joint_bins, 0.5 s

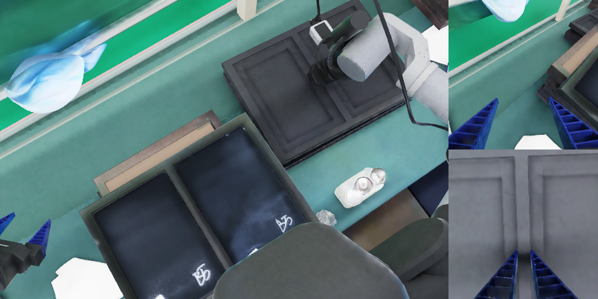R joints -29 -69 23 -87 -65 69 -70, 424 -437 111, 33 -2 -94, -7 -100 0, 21. L joints -15 43 25 -103 81 84 124, 437 286 255, 54 -60 -59, -68 -73 12, 76. Camera 146 22 1124, 23 -15 -96, -53 -85 0

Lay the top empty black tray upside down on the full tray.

123 113 118 115 114 144 132 9 94 143 116 168 156 156 149 185
